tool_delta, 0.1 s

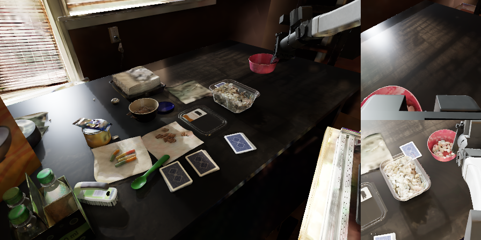R 388 340 872, -10 55 83, 98 17 0, 7. Camera 480, -2 59 81, 100 4 0

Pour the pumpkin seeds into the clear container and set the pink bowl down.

R530494490502519475493
